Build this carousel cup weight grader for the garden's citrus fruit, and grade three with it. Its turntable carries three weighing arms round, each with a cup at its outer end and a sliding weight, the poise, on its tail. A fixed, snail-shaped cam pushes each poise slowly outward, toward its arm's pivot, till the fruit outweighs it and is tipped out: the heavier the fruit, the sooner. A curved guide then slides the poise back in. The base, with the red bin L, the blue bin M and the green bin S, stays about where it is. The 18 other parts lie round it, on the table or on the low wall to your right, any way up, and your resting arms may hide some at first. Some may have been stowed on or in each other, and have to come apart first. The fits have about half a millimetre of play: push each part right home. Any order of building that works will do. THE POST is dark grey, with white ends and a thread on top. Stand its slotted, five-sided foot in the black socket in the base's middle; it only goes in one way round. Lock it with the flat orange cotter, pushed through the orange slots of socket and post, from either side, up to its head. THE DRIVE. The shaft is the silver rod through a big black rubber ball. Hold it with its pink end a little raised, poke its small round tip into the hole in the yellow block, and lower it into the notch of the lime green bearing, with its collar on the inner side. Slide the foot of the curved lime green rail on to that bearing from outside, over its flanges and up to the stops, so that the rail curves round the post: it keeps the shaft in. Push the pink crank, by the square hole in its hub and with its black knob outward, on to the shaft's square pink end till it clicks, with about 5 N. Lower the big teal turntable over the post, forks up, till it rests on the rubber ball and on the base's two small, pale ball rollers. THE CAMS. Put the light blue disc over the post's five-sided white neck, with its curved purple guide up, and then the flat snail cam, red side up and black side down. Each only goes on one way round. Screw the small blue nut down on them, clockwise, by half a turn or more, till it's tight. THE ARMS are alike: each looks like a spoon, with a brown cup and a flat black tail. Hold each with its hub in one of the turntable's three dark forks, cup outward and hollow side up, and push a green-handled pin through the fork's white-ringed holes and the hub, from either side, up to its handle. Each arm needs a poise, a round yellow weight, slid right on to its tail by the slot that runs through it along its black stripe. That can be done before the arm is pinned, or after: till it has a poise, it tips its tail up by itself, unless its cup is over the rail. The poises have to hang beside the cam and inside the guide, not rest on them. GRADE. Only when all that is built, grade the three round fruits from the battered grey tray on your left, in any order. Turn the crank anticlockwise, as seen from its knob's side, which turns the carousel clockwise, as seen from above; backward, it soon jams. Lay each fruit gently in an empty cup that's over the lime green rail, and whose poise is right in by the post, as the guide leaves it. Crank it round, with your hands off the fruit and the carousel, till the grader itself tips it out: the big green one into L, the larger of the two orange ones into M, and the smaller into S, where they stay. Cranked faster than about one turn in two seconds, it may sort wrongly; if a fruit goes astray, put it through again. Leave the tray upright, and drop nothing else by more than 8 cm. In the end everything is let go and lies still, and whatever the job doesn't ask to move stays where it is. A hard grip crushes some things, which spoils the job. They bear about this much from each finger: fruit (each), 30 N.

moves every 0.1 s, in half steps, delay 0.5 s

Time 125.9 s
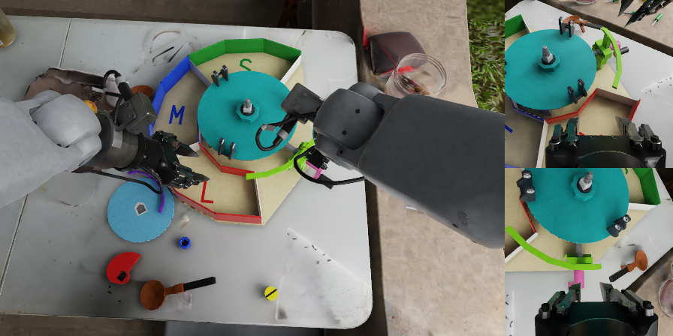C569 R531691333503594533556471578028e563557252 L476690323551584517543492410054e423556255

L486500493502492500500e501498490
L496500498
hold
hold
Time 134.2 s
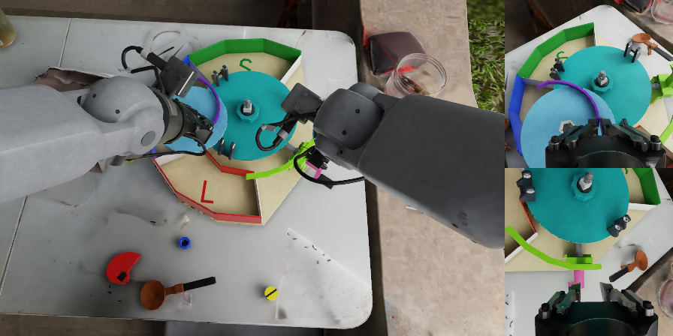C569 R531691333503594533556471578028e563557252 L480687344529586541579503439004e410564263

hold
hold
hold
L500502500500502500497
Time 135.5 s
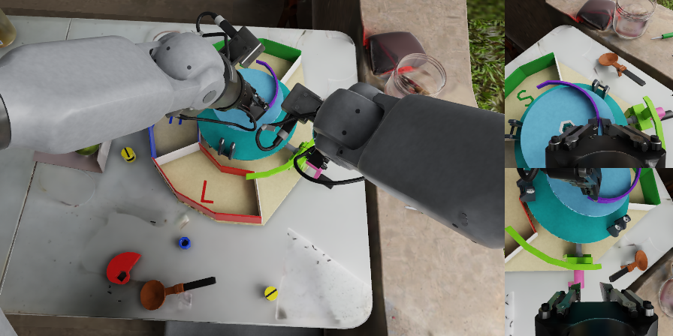C569 R531691333503594533556471578028e563557252 L507689354539587531563499422004e424572279

L498512500e485514511
L496512500e485514511
L500510498
L500510500
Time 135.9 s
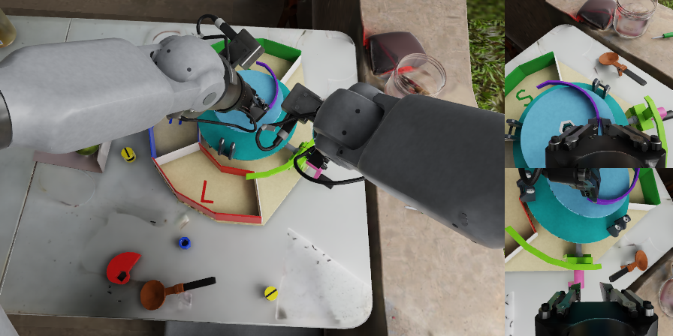C569 R531691333503594533556471578028e563557252 L507690354540586531563499422004e423573280

L500510500
L498508500
L498510500
L498512500
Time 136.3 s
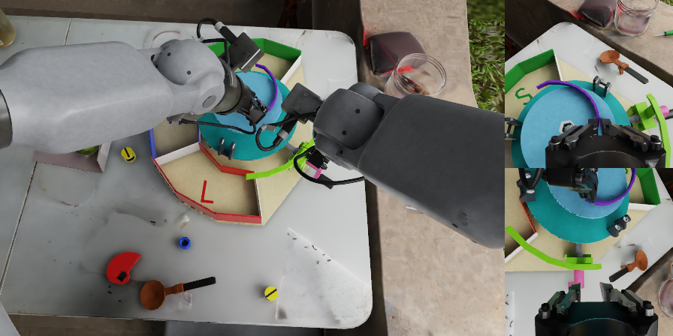C569 R531691333503594533556471578028e563557252 L507692354539586531563499422004e421575282

L498514498e490514509
L498512498e488514509
L500510496
L500508500
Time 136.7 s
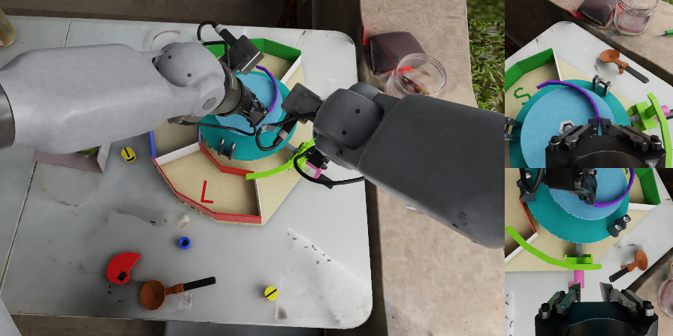C569 R531691333503594533556471578028e563557252 L507694354540586531563499422004e421576283

L498510500
L498510500
L498510500
L498512500
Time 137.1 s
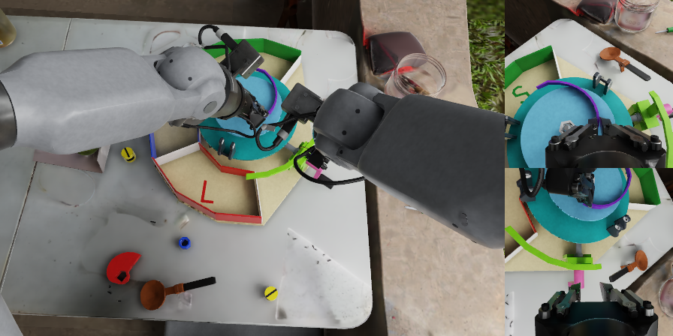C569 R531691333503594533556471578028e563557252 L507696354539586531563499422004e420578284

L498512500
L498508498e492510506
L498504498e490508503
hold
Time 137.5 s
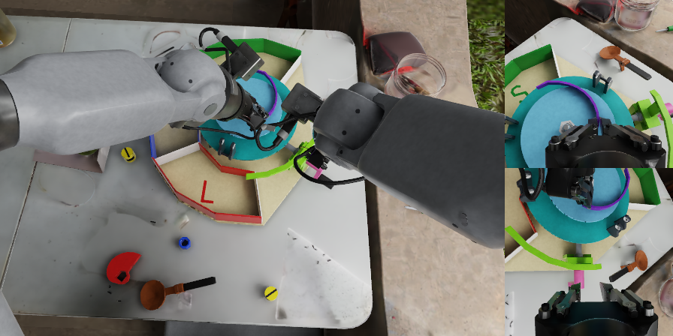C569 R531691333503594533556471578028e563557252 L507698354540586531563499422004e420579285

L498502498
L498502498
hold
hold
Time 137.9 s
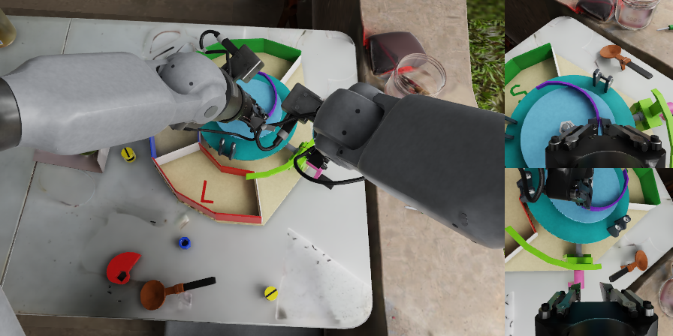C569 R531691333503594533556471578028e563557252 L507699354540586531563499422004e420580286

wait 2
L498502498500500500514
L498502500500500500508
L498500502500500500505
L500498504
L500498504
L500498504
L490474495
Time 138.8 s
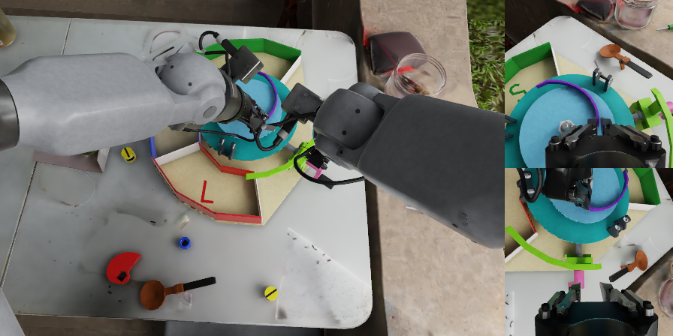C569 R531691333503594533556471578028e563557252 L507699354540586531563499422009e419580286

L481452487
L488426491
L498418496
L506408500
L506406502e515450449
L506442504e520462465
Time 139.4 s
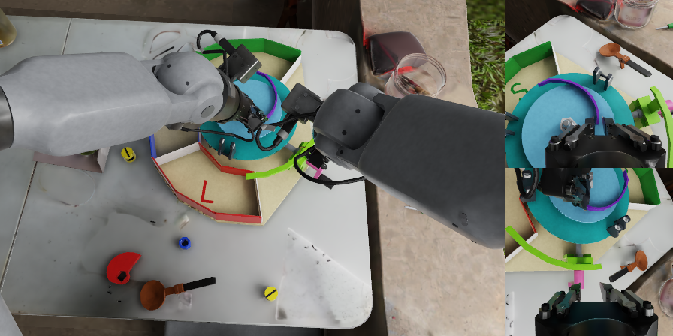C569 R531691333503594533556471578028e563557252 L505697353539587531563499422012e418579284

L500480506
hold
hold
hold
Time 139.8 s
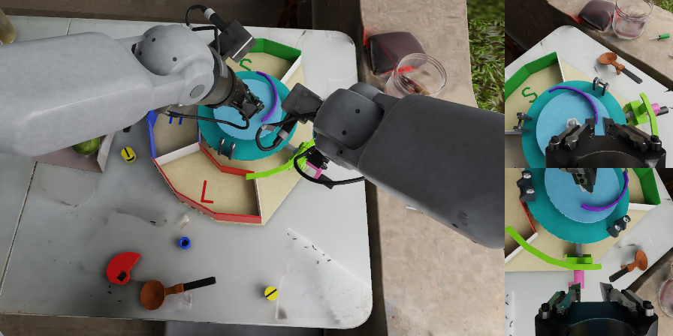C569 R531691333503594533556471578028e563557252 L504681352540587530563498422012e415572277

hold
hold
hold
hold
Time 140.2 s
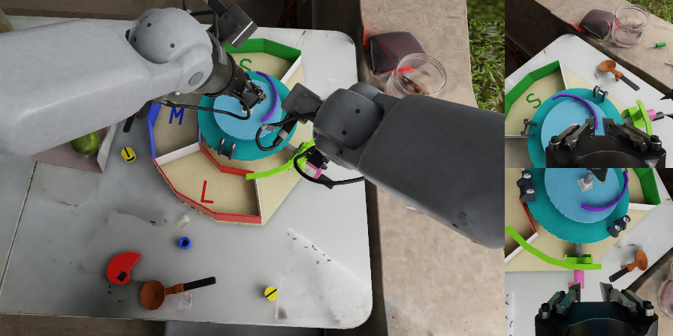C569 R531691333503594533556471578028e563557252 L504676352540586531563499422012e417568273

L492502504502500502500e498498498
L465512512506498504500e494496494
L429524524510498508500e487496487
L390538528511496513500e477494483
L364546527513496515500e471494477
L341554516513500519500e467494472
L328560497511502519500e464494468
L321566475507502518500e460494464
L324572447503504516500e458496462
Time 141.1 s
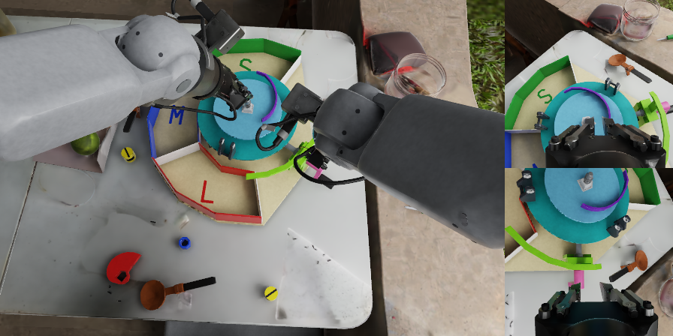C569 R531691333503594533556471578028e563557252 L495679356536586536563506423012e416567271

L338576420497508512500e458498460
L355580389492510508500e458500460
L379578368490512503500e456502458
L410576347486514497500e458504458
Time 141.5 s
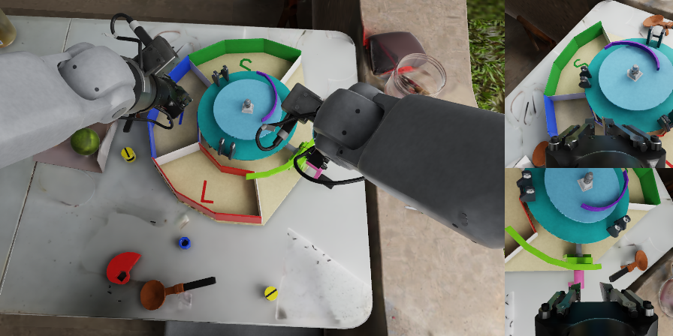C569 R531691333503594533556471578028e563557252 L468688359527585544561521423012e410566266

L440568335484514491500e460506460
L469558330483512487500e462506462
L494546336483512485500e466508464
L516534349483510481500e469508470
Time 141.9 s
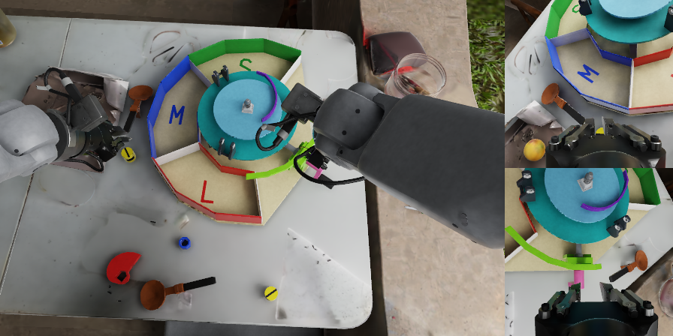C569 R531691333503594533556471578028e563557252 L433704342523588542551526418012e401566257

L527522367485508481500e473510475
L528512391489508483500e479508479
L526506419493506486500e483506483
L516502453494502492500e488506491
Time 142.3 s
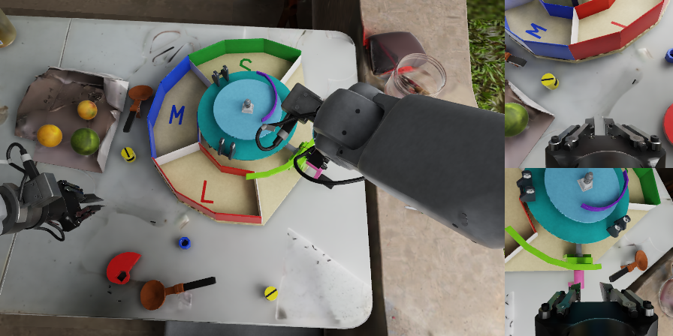C569 R531691333503594533556471578028e563557252 L423716313531590532543517411012e394566250

L507500482e496502496
hold
hold
hold
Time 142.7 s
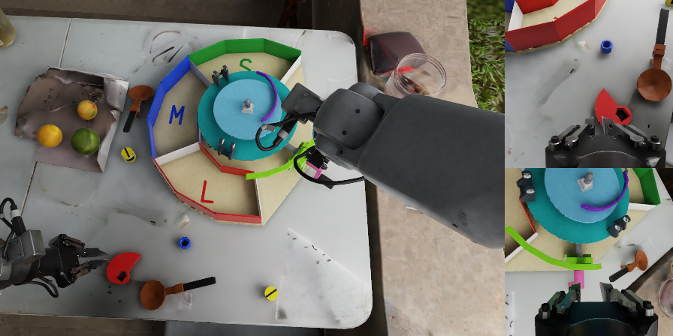C569 R531691333503594533556471578028e563557252 L428721284545587519536502407012e389568245

hold
L500502500500500500540
L502502500500500500540
L500500500500500500540
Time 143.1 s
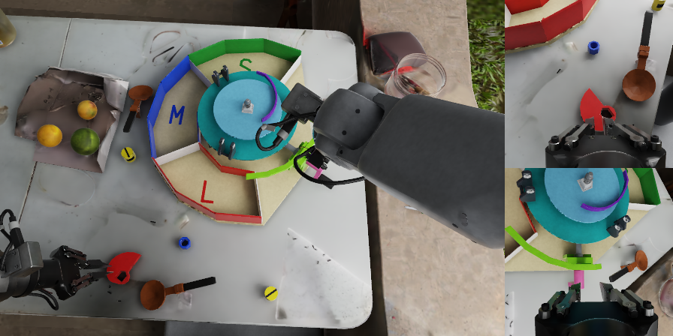C569 R531691333503594533556471578028e563557252 L429721280548586517536499407012e388568244

L500500500500500500531
L500500500500500500520
L500500500500500500509
hold
hold
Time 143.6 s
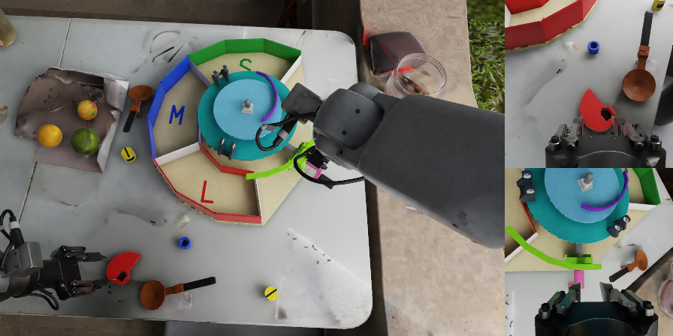C569 R531691333503594533556471578028e563557252 L429721280548586517536499407047e387568244

hold
hold
hold
hold
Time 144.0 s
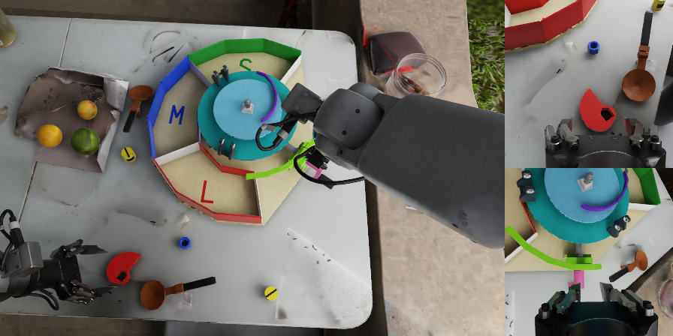C569 R531691333503594533556471578028e563557252 L429721280548586517536499407072e387569244

L506510500500500502500
L510516501500498504500
L512512499
L512510501
L508510502
L508510502
L506510502
L506510502
